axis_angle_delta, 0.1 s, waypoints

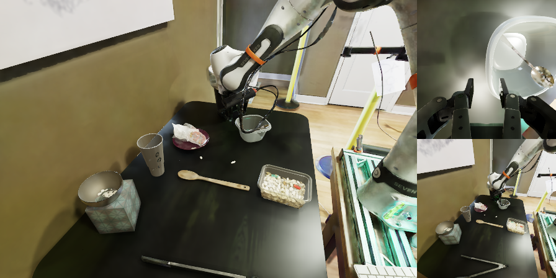R 546 -263 125, -22 -15 -96, -74 -62 26, 40. Camera 341 560 637, 32 -74 -59, -93 -38 -3

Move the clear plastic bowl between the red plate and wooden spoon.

position: 0.2 -0.7 -0.1; rotation: -0.98 -0.17 0.13 1.1; gripper: 4.1
